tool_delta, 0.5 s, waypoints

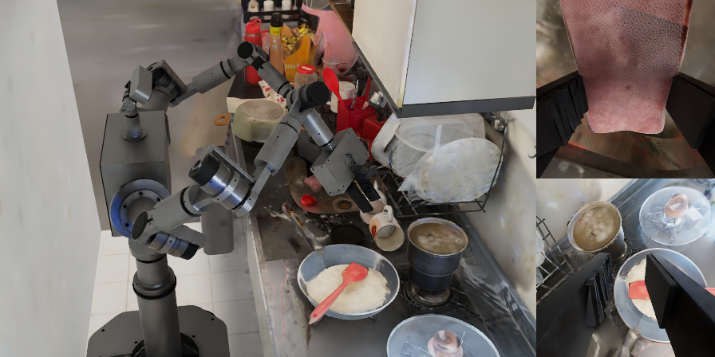R 236 862 1166, 58 79 -19, -51 17 -85, 30. L 170 1186 1728, 11 99 4, 59 -4 -80, 62. Camera 1196, 0 56 83, 100 0 0

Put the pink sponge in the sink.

R500500500500500500499 L571448560504503498488
